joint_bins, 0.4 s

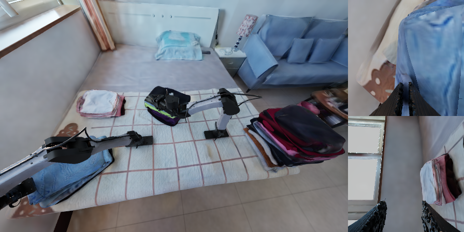R joints 78 103 67 31 34 92, 205 184 268, 73 68 -8, -3 -8 -100, 40. L joints 123 137 133 -70 32 94, -212 795 139, 32 48 -82, 47 -83 -30, 9. Camera -272 124 758, 54 -12 -83, -12 -99 6

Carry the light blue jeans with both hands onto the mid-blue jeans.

128 128 128 128 128 128 109 128 128 127 129 129 127 8
